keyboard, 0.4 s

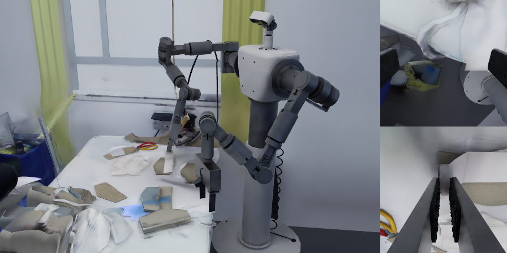R -112 812 1877, -25 97 -1, 2 -1 -100, 8. L 66 785 1296, 1 100 0, -31 1 95, 94. Camera 872, 0 34 94, 100 0 0

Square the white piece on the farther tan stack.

R> d2 r22 s11 k1 l1 x8
